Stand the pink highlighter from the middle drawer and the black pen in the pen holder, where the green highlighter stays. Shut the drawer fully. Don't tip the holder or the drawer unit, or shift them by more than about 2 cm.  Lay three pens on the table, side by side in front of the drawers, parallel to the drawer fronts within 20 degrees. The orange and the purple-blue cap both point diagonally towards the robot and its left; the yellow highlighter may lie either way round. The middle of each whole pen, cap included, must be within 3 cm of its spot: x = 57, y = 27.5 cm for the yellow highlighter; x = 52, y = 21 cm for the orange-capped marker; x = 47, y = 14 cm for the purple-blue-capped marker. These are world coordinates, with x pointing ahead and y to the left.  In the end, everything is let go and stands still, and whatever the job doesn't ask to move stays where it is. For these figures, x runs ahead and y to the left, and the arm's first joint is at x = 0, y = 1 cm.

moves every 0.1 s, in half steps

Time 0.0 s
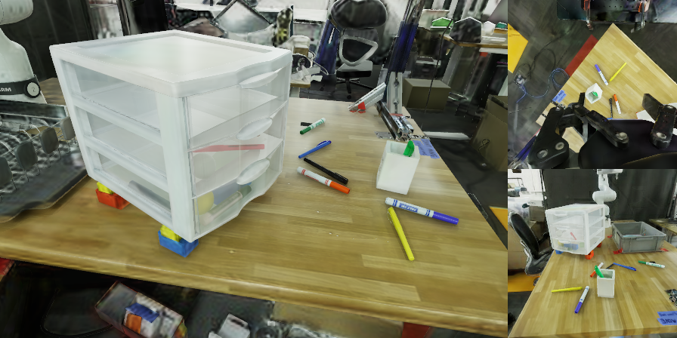C532 R589490346515598511414518452083e647426239

R496510507500500500460
R490520515499498502460
R477552537497496505460
R466578557496494507466
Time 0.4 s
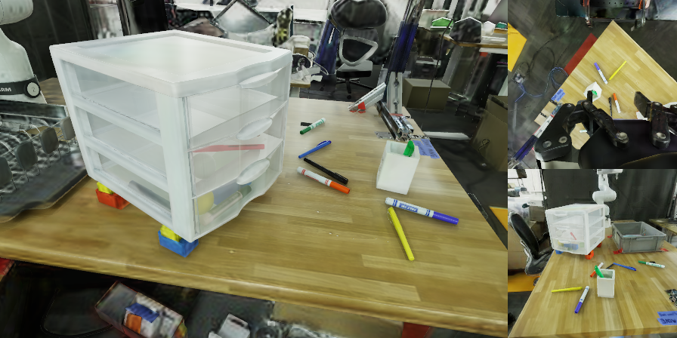C532 R587494349514598511415518451059e646425241

R453608579492492508475
R444628594488490509484
R439638603488490509492
R436642608488490509500
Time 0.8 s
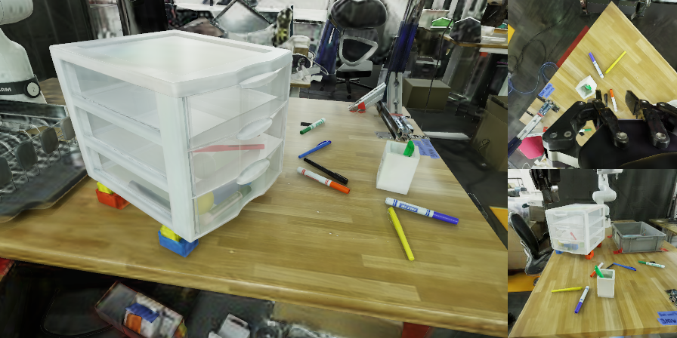C532 R580509359510599510416514448038e640421253

R436640608490492509500
R434634611491494506500
R434632615493496506500
R432632618493498504500
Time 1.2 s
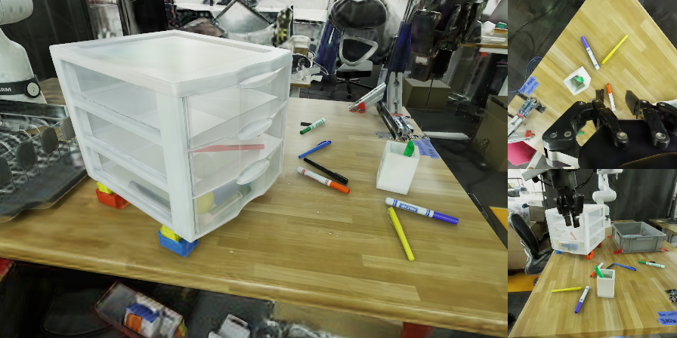C532 R570533375506600506417508445038e628421277

R435634621494498502500
R436636625
R437640627496498501500
R437642627
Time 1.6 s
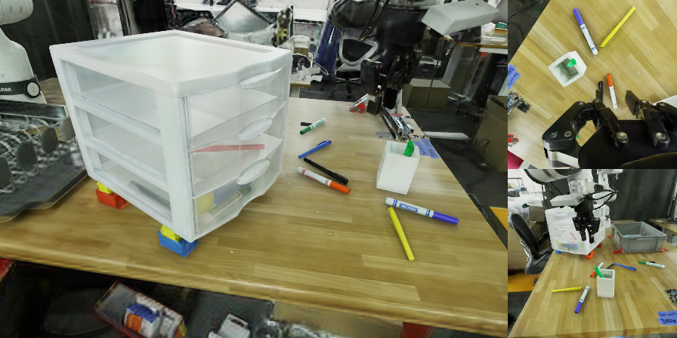C532 R562551387504600504417506444038e618427297

R437642627497496503500
R437642627
R434640625497494503500
R434640625497494503500
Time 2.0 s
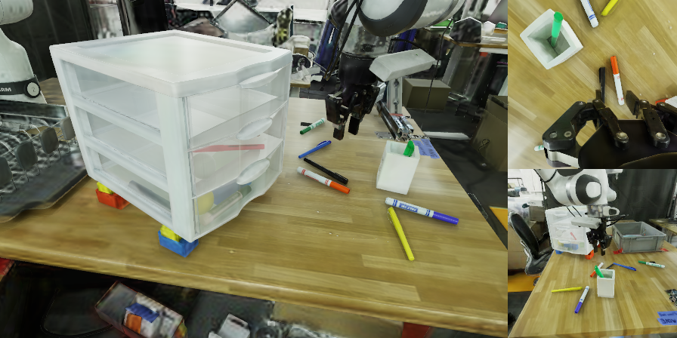C532 R551574404502600501417502444038e608444319

R434628617499492502500
R436616610499492502500
R449586586499494502500
R459560565
